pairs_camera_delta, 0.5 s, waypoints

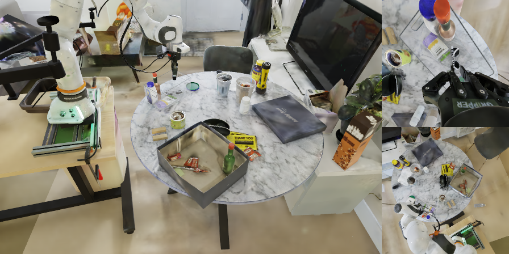R -100 -303 1465, -5 81 59, -13 -59 80, 24. Camera 907, -1 -73 -68

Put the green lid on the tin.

position x=+61 y=-92 z=+18 rotation rx=+2.6 ry=-1.8 rz=-2.5 grip=-1
